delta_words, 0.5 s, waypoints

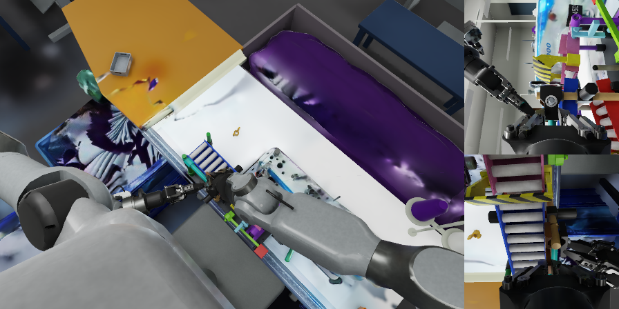R -71 897 260, -40 81 43, -72 2 -70, 8. L -96 929 235, 95 3 30, -2 100 -2, 23. Camera 1086, 0 94 34, 100 0 0

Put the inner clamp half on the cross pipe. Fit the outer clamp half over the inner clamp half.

R left 1 near 1 tipaway 0 close 8 L left 1 near 1 tipaway 0 close 23
